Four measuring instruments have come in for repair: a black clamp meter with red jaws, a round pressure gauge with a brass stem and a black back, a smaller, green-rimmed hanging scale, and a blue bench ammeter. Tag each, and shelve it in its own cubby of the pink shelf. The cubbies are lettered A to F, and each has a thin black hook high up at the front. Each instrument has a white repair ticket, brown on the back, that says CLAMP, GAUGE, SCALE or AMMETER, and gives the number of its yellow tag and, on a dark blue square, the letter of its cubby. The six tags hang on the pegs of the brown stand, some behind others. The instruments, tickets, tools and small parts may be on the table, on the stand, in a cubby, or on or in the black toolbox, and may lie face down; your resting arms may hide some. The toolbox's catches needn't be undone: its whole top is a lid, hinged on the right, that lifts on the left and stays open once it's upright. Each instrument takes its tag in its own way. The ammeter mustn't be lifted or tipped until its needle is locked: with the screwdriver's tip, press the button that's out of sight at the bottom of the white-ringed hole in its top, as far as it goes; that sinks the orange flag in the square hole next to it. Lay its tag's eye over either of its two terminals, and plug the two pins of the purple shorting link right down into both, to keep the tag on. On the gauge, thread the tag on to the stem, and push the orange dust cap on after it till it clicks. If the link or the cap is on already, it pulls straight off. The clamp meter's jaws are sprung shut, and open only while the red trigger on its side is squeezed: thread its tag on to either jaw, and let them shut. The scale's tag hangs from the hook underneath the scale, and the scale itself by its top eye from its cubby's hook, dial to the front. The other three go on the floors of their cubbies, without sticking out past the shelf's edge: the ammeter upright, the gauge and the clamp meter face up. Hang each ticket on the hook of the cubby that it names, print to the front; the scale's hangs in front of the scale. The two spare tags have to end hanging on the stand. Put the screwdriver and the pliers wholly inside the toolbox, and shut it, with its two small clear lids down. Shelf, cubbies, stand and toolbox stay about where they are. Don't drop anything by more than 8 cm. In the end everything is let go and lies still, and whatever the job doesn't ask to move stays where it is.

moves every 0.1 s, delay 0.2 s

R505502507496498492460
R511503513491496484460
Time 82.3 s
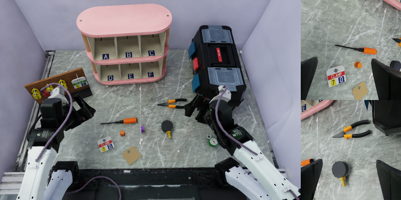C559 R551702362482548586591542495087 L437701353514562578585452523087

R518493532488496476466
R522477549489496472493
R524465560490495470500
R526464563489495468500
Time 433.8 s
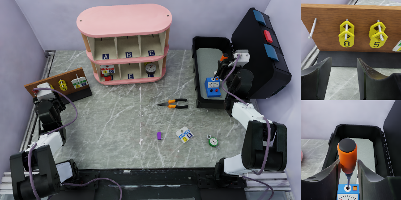C559 R583681411496499600600499504025 L394709377459520589591500542039

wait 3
R499501499
R499502498
R499503499
R499504500498500500490
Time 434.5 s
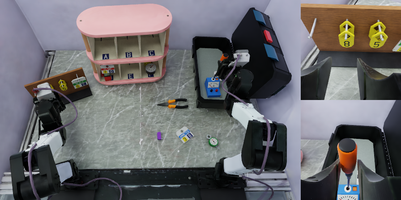C559 R583682411496499600600499504025 L394709377459520589591500542039

R499503501
R499504502
R499507502498500500490
R499509503497500500490
R499508503
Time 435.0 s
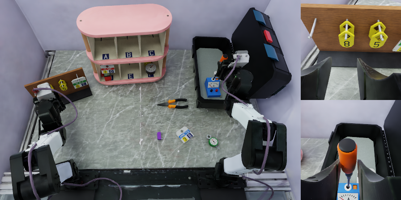C559 R583683411496500600600499504025 L394709377459520589591500542039

R499509503497500500490
R499510503497500500490
R500509503497500500490
R500508503497500500490
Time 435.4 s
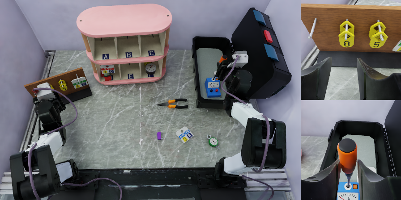C559 R583685412496502600600499505025 L394709377459520589591500542039

R499510503496500500490
R499511503496500501490
R499514502494500501490
R499516501493500501490
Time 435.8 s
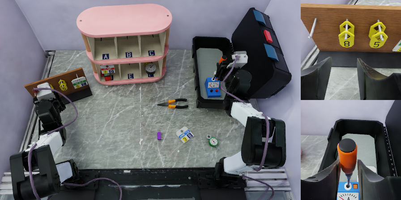C559 R583686412495502600600499505025 L394709377459520589591500542039

R499517500493500500490
R499520500492500501490
R499523499491500501490
R499525499490500501490
R499527498489500501490
R499529497488500501490
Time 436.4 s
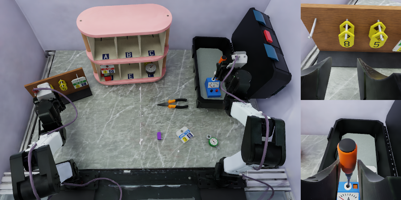C559 R583687412495503600600499505025 L394709377459520589591500542039

R499530497488500501490
R499533496487500501490
R499536495486500501490
R499537495486500501490
R499539494485500501490
R499541493484500501490
